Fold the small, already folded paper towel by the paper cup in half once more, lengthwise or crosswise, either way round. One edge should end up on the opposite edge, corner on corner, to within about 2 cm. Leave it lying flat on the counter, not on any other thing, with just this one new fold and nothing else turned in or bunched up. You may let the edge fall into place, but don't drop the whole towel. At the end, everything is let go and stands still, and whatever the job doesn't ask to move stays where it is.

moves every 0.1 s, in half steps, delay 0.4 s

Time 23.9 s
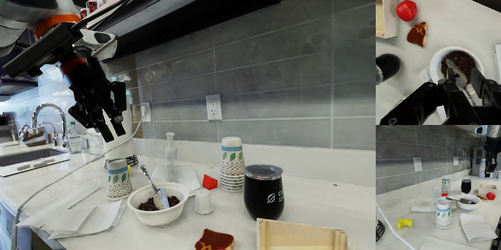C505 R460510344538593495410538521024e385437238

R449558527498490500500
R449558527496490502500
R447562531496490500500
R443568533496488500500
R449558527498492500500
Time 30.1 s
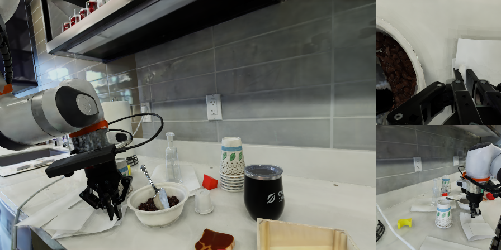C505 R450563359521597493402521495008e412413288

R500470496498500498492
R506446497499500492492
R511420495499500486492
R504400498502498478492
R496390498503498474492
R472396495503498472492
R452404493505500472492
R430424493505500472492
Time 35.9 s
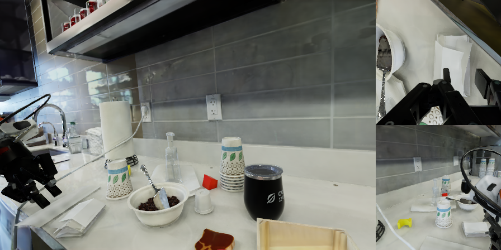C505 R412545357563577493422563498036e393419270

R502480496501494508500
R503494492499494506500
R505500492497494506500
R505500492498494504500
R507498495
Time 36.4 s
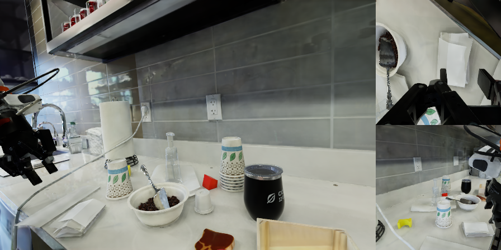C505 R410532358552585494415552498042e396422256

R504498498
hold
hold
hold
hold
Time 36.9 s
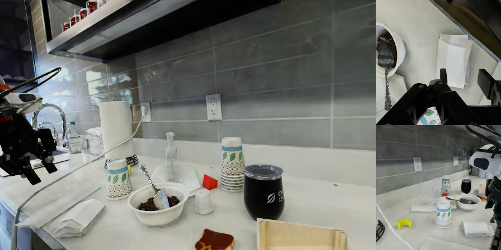C505 R411532357551586493414550496042e396422255

R498502502
R498502502
R498502502
R498502502
R498502502
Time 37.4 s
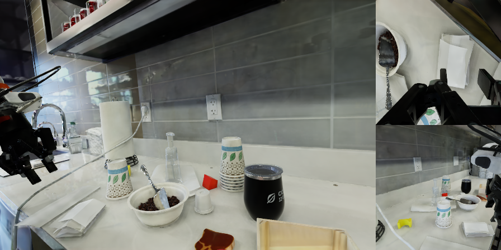C505 R411532356551586494414551495042e396423253

R498502502
R498502502
hold
hold
hold
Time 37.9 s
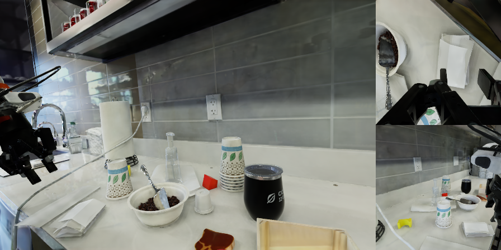C505 R411532357551586494414551495042e396423253

hold
hold
hold
hold
hold
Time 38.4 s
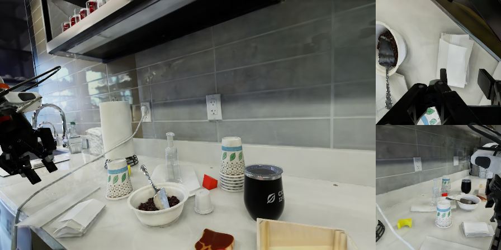C505 R411532357551586494414550495042e396423253

done
